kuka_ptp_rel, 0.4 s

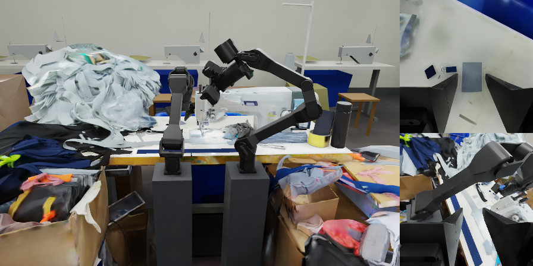R joints 71 35 59 -63 15 -11, 103 18 265, 49 62 -61, 87 -39 30, 34. L joints -7 135 110 -47 -12 -33, 526 113 19, 32 17 -93, 47 -88 0, 48. Camera -944 91 525, 93 -5 -37, -5 -100 1

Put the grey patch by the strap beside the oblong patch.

R: GRIP(33.5)
L: PTP_REL {A1 0.00, A2 -0.27, A3 -1.61, A4 1.20, A5 0.08, A6 -0.32}
L: GRIP(26.0)
